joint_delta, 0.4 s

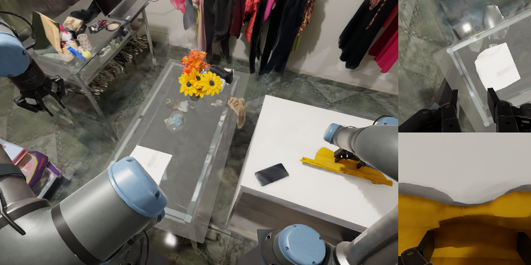R joints -121 -111 -118 -40 90 -12, 366 -680 80, 0 0 -100, -35 -94 0, 88. L joints -47 -75 -88 -107 90 -7, 357 457 503, -1 -1 -100, 76 -65 0, 36. Camera -95 -11 1031, 56 2 -83, 1 -100 -2

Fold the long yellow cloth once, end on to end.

R493502496500500494500 L500500500500500500499
